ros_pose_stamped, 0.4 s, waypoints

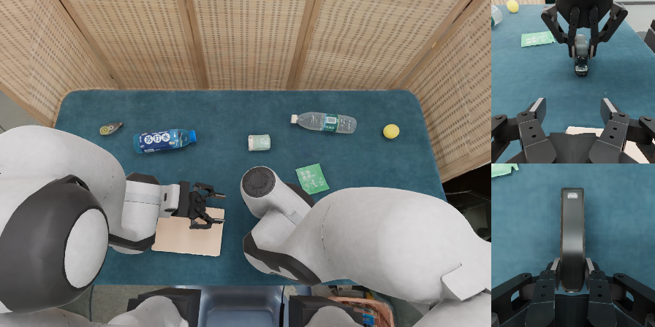R 318 -61 51, -1 -15 -99, -100 -6 2, 27. L 328 92 63, 5 -86 -51, -100 -5 -1, 64. Camera 157 8 879, 37 2 -93, 6 -100 0
right_pose: {position: {x: 0.3181, y: -0.0609, z: 0.0505}, orientation: {x: 0.727, y: -0.683, z: 0.049, w: 0.060}}
right_gripper: {position: 0.0265}
left_pose: {position: {x: 0.3277, y: 0.0915, z: 0.0635}, orientation: {x: 0.626, y: -0.601, z: 0.364, w: 0.337}}
left_gripper: {position: 0.0640}

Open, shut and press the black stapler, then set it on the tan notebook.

right_pose: {position: {x: 0.3296, y: -0.0572, z: 0.0528}, orientation: {x: 0.727, y: -0.681, z: 0.056, w: 0.056}}
right_gripper: {position: 0.0000}
left_pose: {position: {x: 0.3215, y: 0.0950, z: 0.0865}, orientation: {x: 0.625, y: -0.590, z: 0.370, w: 0.352}}
left_gripper: {position: 0.0642}
